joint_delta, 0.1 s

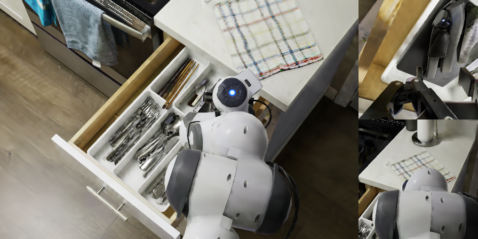R joints -32 32 12 -121 -20 176 10, 637 -203 -85, 39 -9 -92, 22 98 0, 54. Camera -57 0 1296, 43 -4 -90, -9 -100 0

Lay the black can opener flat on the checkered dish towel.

R521549480538494527503499
